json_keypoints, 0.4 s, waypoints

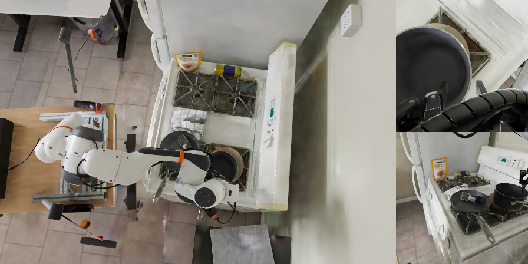R 719 -232 162, 31 23 -92, 53 -84 -3, 45. Camera 587 -358 1457, 1 27 -96, 100 -6 0
{"arm": {"points": [681.1, -258.6, 272.2, 701.4, -204.2, 162.3, 736.0, -258.9, 160.7]}}

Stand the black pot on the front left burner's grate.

{"arm": {"points": [690.2, -265.7, 269.0, 710.8, -212.6, 158.5, 746.5, -267.2, 158.2]}}
